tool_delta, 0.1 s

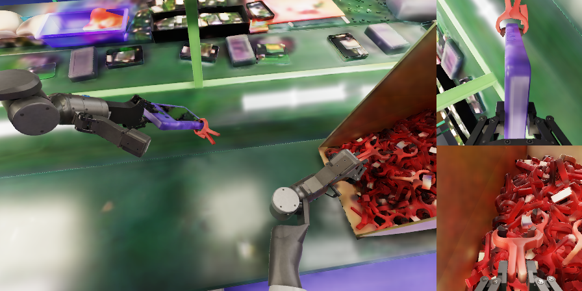R 383 523 273, 88 -1 47, 47 -5 -88, 19. L -175 450 365, 50 70 51, -49 71 -50, 22. Camera 688, 0 86 52, 100 0 0

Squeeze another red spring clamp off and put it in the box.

R490510549482499505481 L500500500500500500478
